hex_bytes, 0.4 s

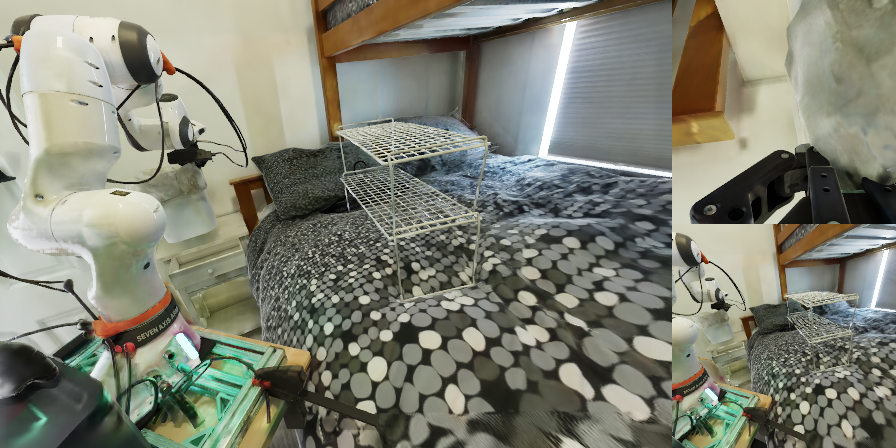R -628 224 1145, -25 82 52, -95 -9 -31, 7. Camera 484, -6 44 90, 99 14 0

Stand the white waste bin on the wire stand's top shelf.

8405FA2CA9367A29F7FFD
